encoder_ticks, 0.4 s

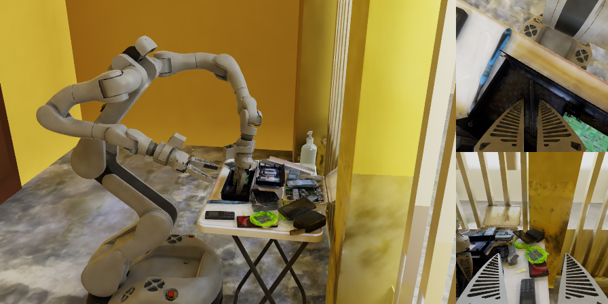R joints -127 2 9 -163 6 -18 6, 338 -256 196, 93 1 -38, 1 -100 -1, 119. L joints -44 18 124 -89 -16 -2 -57, 411 -6 19, -15 -8 -99, -45 89 0, 24. Camera 544 -1769 843, -9 93 -34, 100 10 0
600,2075,2145,196,2117,1849,2118,119,1548,2257,3461,1041,1864,2029,1398,24

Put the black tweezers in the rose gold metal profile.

600,2075,2145,196,2117,1849,2118,119,1547,2256,3463,1040,1864,2029,1400,12
